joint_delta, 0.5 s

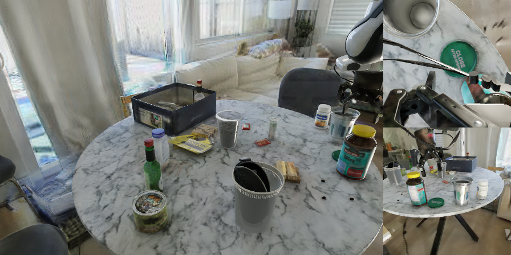R joints -19 2 -22 -139 -8 145 -122, 370 -352 154, -1 -14 -99, -100 7 0, 88. Camera 122 503 499, 72 -53 -45, -61 -79 -3

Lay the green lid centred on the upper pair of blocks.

R440666544547649595303500
